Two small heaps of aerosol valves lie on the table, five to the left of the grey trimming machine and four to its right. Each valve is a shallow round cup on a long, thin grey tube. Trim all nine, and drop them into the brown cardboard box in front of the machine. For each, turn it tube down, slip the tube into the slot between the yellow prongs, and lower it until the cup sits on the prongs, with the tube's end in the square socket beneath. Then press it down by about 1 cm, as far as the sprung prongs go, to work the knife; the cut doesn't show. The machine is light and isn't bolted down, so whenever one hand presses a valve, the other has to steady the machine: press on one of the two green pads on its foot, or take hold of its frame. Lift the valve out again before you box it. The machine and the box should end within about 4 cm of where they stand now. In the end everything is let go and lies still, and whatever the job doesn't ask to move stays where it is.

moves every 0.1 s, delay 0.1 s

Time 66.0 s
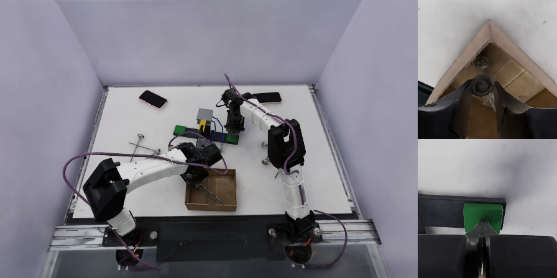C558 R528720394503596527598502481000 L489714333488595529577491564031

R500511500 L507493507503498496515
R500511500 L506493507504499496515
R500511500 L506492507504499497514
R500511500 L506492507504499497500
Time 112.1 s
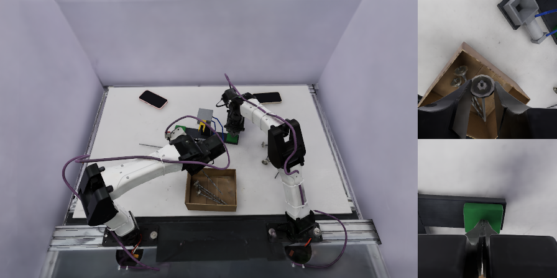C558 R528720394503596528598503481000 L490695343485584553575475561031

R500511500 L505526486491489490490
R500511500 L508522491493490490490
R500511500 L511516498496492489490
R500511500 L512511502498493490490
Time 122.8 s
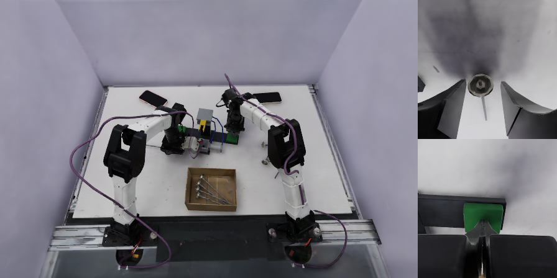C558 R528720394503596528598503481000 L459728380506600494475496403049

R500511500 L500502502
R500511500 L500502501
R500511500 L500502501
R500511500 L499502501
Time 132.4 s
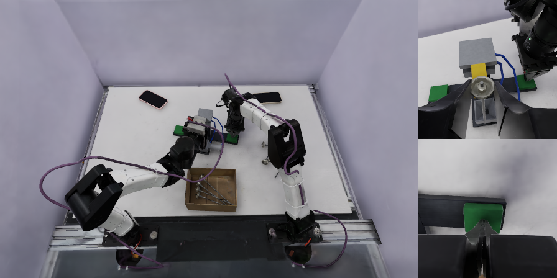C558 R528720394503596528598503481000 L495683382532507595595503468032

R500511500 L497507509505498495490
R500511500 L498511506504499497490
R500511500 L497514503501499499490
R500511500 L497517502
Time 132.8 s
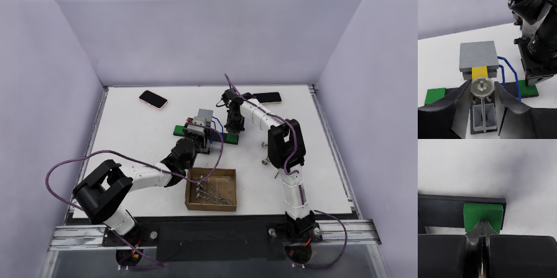C558 R528720394503596528598503481000 L495684384530502595595501470032

R500511500 L496520501498499503490
R500511500 L496522500497500504490
R500511500 L496524500496500505490
R500511500 L496526500495500506490
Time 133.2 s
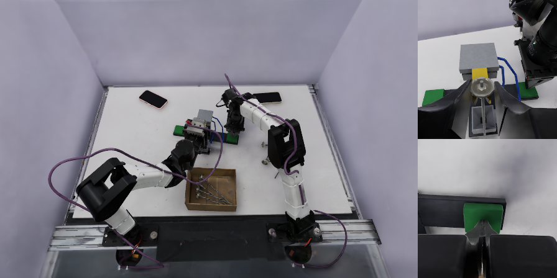C558 R528720394503596528598503481000 L495685384530500595595499470032

R500511500 L496529499494500507490
R500511500 L496530499494500507490
R500511500 L496529499494500507490
R500511500 L495528499494500507490
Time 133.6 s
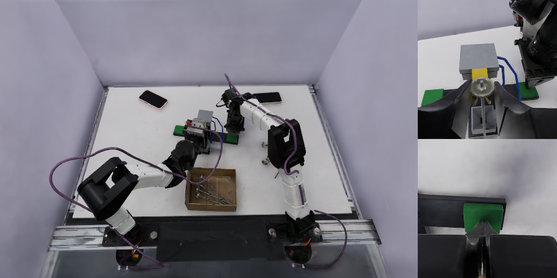C558 R528720394503596528598503481000 L496686385530500595595499470032

R500511500 L495528499494500507490
R500511500 L496528499494500507490
R500511500 L496528499494500507490
R500511500 L495528499493500507490
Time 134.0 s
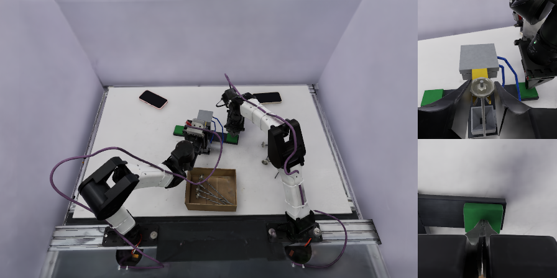C558 R528720394503596528598503481000 L495686385530499595595499470032

R500511500 L496528499493500508490
R500511500 L496528499493500508490
R500511500 L497512500497500505490
R500511500 L499496500501500501490
R500511500 L499483501
R500511500 L499471501
R500511500 L499468501502500501490
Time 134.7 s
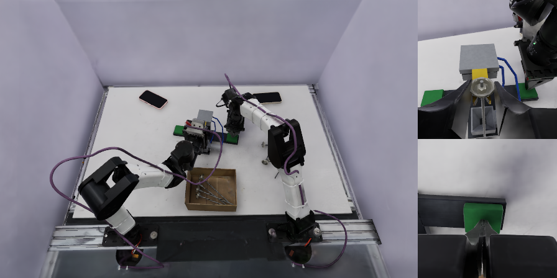C558 R528720394503596528598503481000 L495683385530498595595498470032

R500511500 L499472501503500501490
R500511500 L499479501508500499490
R500511500 L499481501513500498490
R500511500 L499481501517499496490
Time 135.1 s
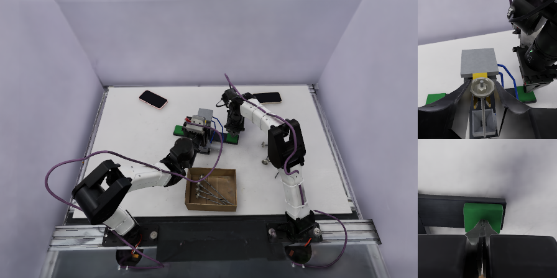C558 R528720394503596528598503481000 L496679385530496595595500470032

R500511500 L499487501519499495490
R500511500 L498490500515499496490
R500511500 L497485499512499496490
R500511500 L497478498510499496490
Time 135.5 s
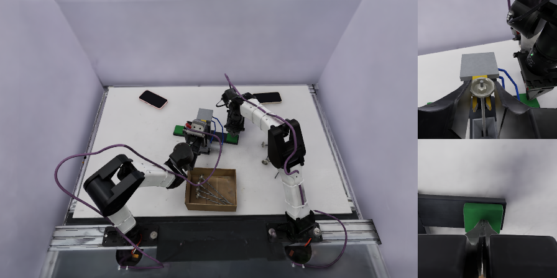C558 R528720394503596528598503481000 L496681386529487595596502471032

R500511500 L497478498508499496490
R500511500 L497484498506499497490
R500511500 L497488499504499498490
R500511500 L497490499503499499490
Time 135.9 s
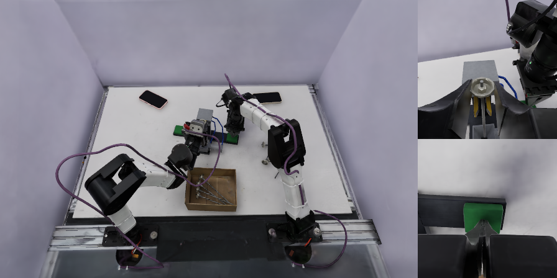C558 R528720394503596528598503481000 L496678386529482594596501471032

R500511500 L498494499
R500511500 L498496499
R500511500 L498497499
R500511500 L498497499
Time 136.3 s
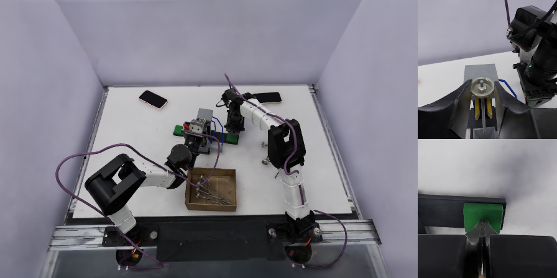C558 R528720394503596528598503481000 L495676386529480594596501471032

R500511500 L499498499
R500511500 L499498500
R500511500
R500511500
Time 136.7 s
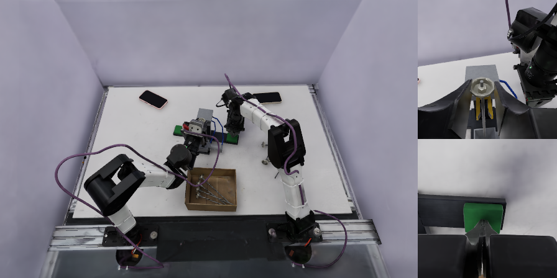C558 R528720394503596528598503481000 L495676386528479594596501472032

R500511500
R500511500 L500506500
R500511500 L500512500
R500511500 L500517500
R500511500 L500521500
R500511500 L502522501495501502490
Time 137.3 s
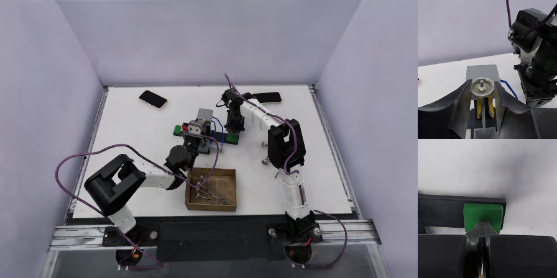C558 R528720394503596528598503481000 L494676385528478594596500472032

R500511500 L502521501491501503490
R500511500 L501518502488501504490
R500511500 L501516502485501505490
R500511500 L501514502484501505490
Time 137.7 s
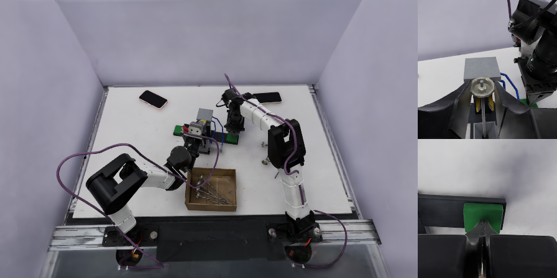C558 R528720394503596528598503481000 L495680385529483594596500471032

R500511500 L503515503484500506490
R500511500 L503519504487500506490
R500511500 L502526504488499506490
R500511500 L500532503489500506490
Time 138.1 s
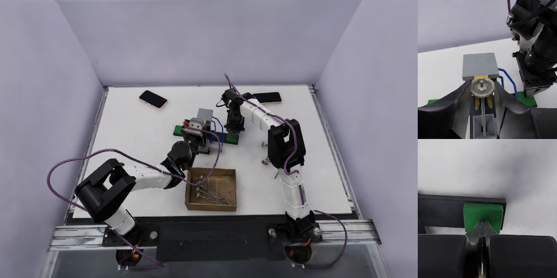C558 R528720394503596528598503481000 L495679384530491595595500470032

R500511500 L500536502489500507490
R500511500 L500540502489500508490
R500511500 L500543502488500508490
R500511500 L499545502488500509490
R500511500 L499548501487500509490
R500511500 L499551501487500510490
R500511500 L499553501487500510490
R500511500 L499553501487500510490
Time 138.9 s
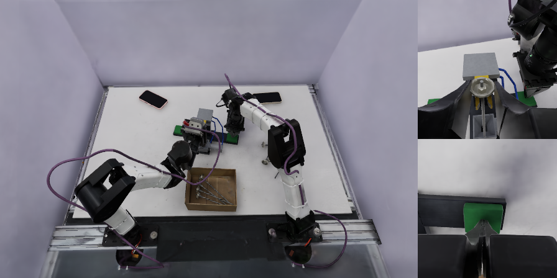C558 R528720394503596528598503481000 L495679384530492595595499470032

R500511500 L499553501487500510490
R500511500 L499552500486500511490
R500511500 L499552500486500511490
R500511500 L498551500486500511490
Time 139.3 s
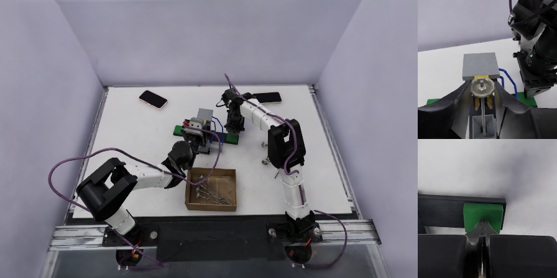C558 R528720394503596528598503481000 L495680385529491595596499471032

R500511500 L498550500487500511490
R500511500 L498547499487500510490
R500511500 L498534498491500508490
R500511500 L497524498493500507490
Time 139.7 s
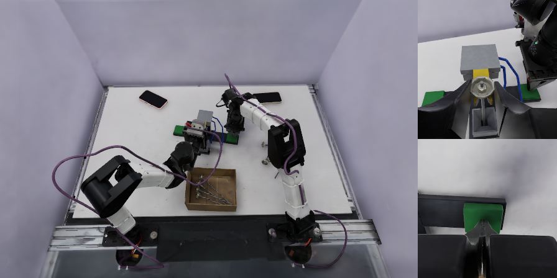C558 R528720394503596528598503481000 L495686385529497596596500471032

R500511500 L497523498493500507490
R500511500 L497500498496500504490
R500511500 L497476498499500501490
R500511500 L499458498
R500511500 L502440500
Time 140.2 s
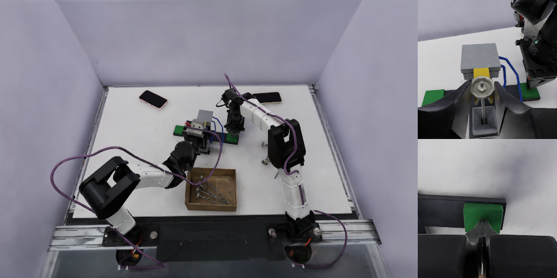C558 R528720394503596528598503481000 L495685385529499596596500471032

R500511500 L502444499497497498490
R500511500 L502448497496495495490
R500511500 L499447492493490490490
R500511500 L497446487490487487490
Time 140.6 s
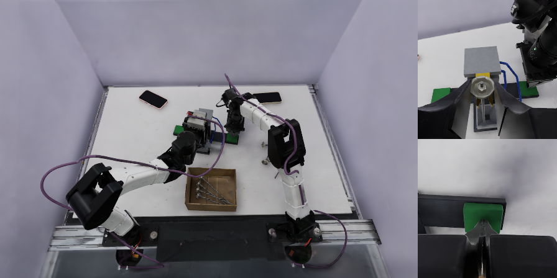C558 R528720394503596528598503481000 L495679384526511596596501474032

R500511500 L495443481489484484490
R500511500 L492443478488482483490
R500511500 L488454472486480483490
R500511500 L486464469485480484490
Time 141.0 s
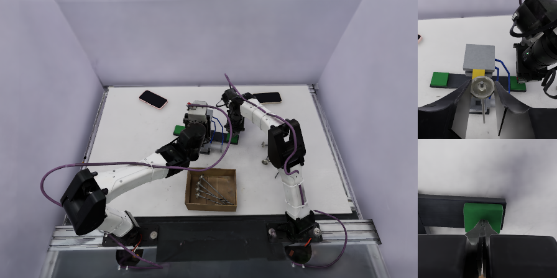C558 R528720394503596528598503481000 L496670378515525596599489487032

R500511500 L485477465484479485490
R500511500 L484486464484479486490
R500511500 L485494466485479486490
R500511500 L487503468485479486490
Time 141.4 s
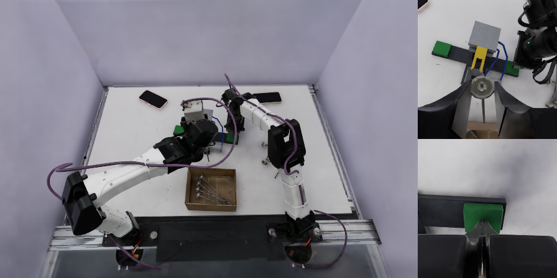C558 R528720394503596528598503481000 L494669368504540591598480504032

R500511500 L488510470484479487490
R500511500 L490511472485479486490
R500511500 L493511473485479485490
R500511500 L496513472485480484490
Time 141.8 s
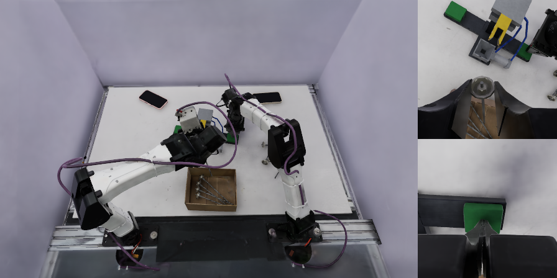C558 R528720394503596528598503481000 L491678358490558581593477527032

R500511500 L500517472485481484490
R500511500 L502520472485482483490
R500511500 L505523474485482483490
R500511500 L505526475485483484490
